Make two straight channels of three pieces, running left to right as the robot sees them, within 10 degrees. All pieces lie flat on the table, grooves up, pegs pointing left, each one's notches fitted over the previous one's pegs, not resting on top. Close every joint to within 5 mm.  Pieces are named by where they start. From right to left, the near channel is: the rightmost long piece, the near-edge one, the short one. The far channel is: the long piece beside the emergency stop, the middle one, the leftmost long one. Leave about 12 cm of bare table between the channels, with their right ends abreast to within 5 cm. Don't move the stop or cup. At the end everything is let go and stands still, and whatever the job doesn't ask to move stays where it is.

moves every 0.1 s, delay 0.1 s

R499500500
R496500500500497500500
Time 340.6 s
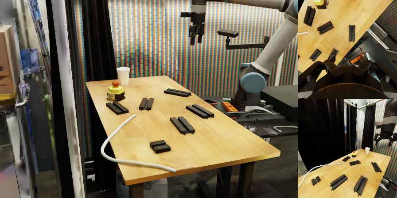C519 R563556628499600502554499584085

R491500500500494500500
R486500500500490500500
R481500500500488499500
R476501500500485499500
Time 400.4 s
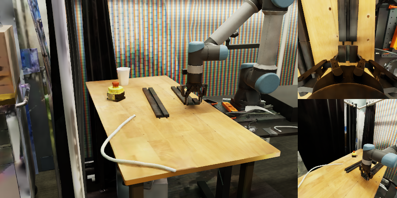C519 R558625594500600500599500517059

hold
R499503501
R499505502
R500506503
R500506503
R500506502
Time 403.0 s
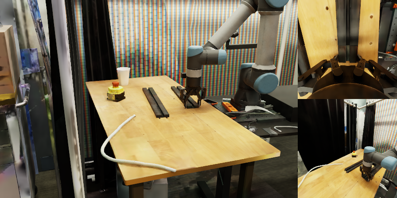C519 R558631597500600500599500517059

hold
R500500500500500500525
R500500500500500500525
R500500500500500500525
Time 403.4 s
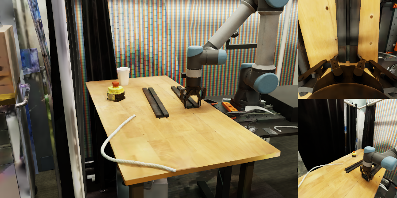C519 R558631597500600500599500517063

R500500500500500500518
R500480500500500500505
R500460500
R499444500
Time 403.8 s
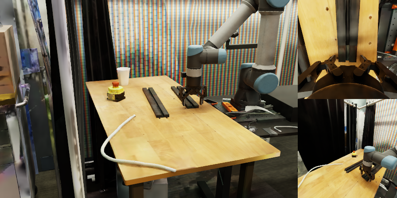C519 R558628597501600500599499517084

R499444500
R499464500
R499484500
hold
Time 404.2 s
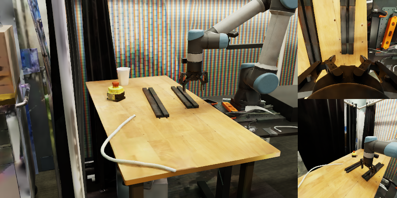C519 R558612597501600500599499517084

hold
hold
hold
hold
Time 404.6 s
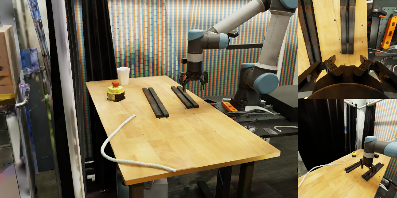C519 R558612597501600500599499517084

hold
hold
hold
hold
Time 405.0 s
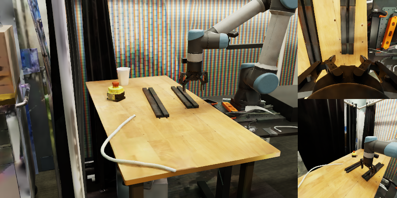C519 R558612597500600500599500517084

hold
hold
hold
hold
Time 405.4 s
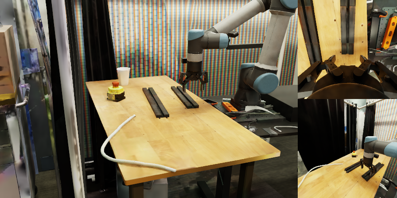C519 R558611597500600500599500517084

done
